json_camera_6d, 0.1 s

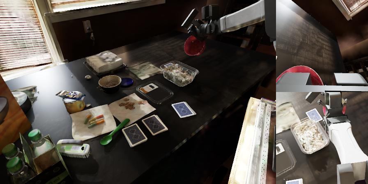R 340 -306 890, -9 -27 96, 58 -80 -17, 7. Camera 480, -4 -81 -59
{"arm": {"position": [0.340, -0.306, 0.890], "rotation": [-0.812, -0.535, -0.232, 0.576, -0.800, -0.170], "gripper": 0.007}}

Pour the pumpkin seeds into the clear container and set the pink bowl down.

{"arm": {"position": [0.369, -0.281, 0.930], "rotation": [-0.530, -0.832, -0.166, 0.840, -0.542, 0.035], "gripper": 0.000}}
